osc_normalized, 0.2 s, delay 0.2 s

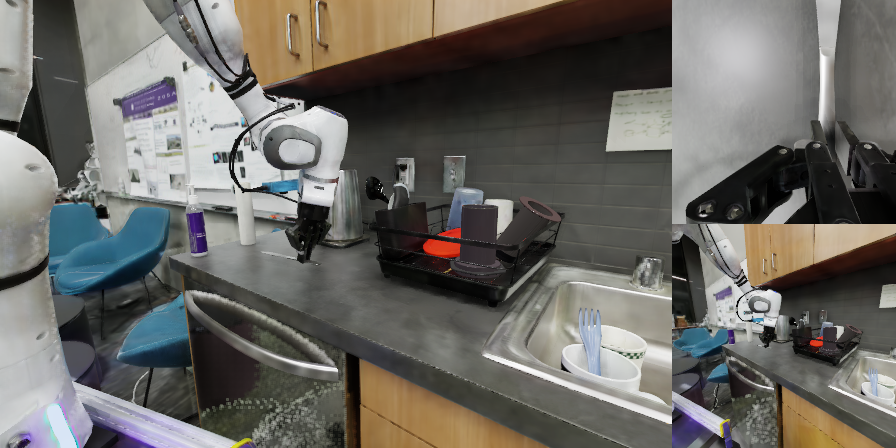R 504 -138 166, 12 31 -95, 94 -33 1, 15. Camera -178 -491 394, 91 36 -19, 36 -93 -3

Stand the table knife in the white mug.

[0.002, -0.001, 0.007, 0.000, 0.000, 0.000, 0.99]
